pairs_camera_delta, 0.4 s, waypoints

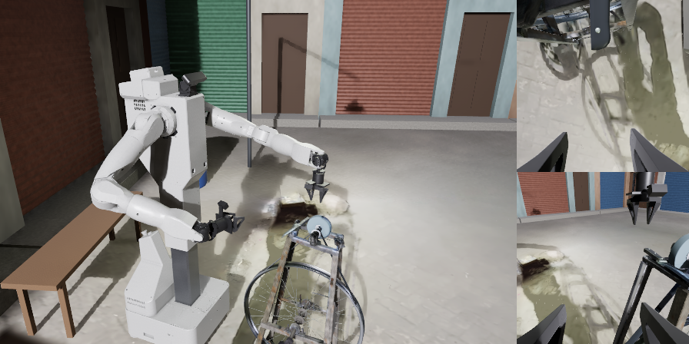R -93 206 1772, 68 -24 69, 73 23 -64, 58. L 294 140 1982, -6 96 27, -82 -20 54, 49. Base. Camera 1840, 0 -94 -34

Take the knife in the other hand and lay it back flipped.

R: grip=+1 | L: position x=-4 y=+1 z=-4 rotation rx=-0.1 ry=+0.3 rz=+0.3 grip=+1 | base forward=+0 left=+0 turn_left=+0.0
